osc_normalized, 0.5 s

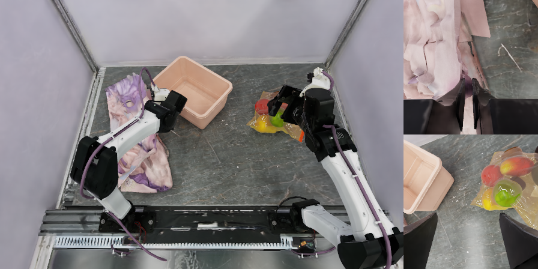R 315 -233 284, 89 11 -44, -6 -93 -36, 85. L 342 209 116, 55 37 -75, 24 -93 -28, 9. Camera -162 7 960, 48 3 -87, 1 -100 -3

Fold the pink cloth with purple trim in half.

[0.000, 0.000, 0.000, 0.000, 0.000, 0.000, -1.00, -0.001, 0.005, -0.009, 0.005, -0.001, -0.002, 0.85]
